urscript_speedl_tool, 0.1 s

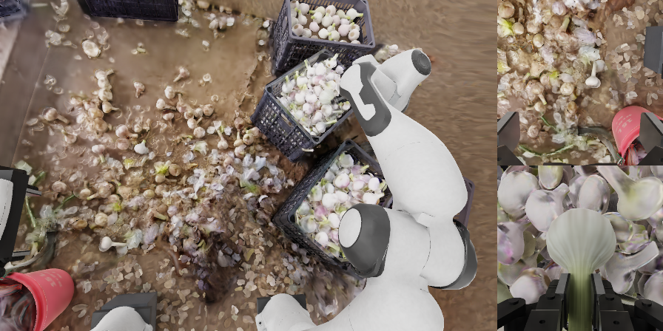R 440 755 458, -14 97 22, 88 2 47, 15. L -294 437 7, -2 100 -3, 3 -3 -100, 85. Camera 1067, 13 96 25, 99 -14 0

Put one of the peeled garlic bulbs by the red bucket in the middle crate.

speedl(in_tool([-0.001, 0.003, -0.009, 0.00, 0.00, 0.00]), a=5) # right
rq_move(254) # right
speedl(in_tool([0.000, 0.000, 0.000, 0.00, 0.00, 0.00]), a=5) # left
rq_move(0) # left
